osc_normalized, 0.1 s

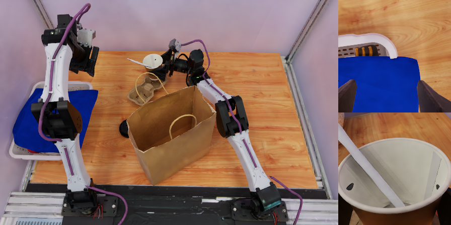R 574 98 126, 19 98 9, 98 -18 -12, 79. L 468 360 210, 44 0 -90, -17 -98 -8, 60. Camera -162 11 959, 51 2 -86, 2 -100 0

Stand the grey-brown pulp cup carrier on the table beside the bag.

[-0.011, 0.003, -0.036, -0.002, 0.003, 0.001, -0.82, 0.000, 0.000, 0.000, 0.000, 0.000, 0.000, -0.40]
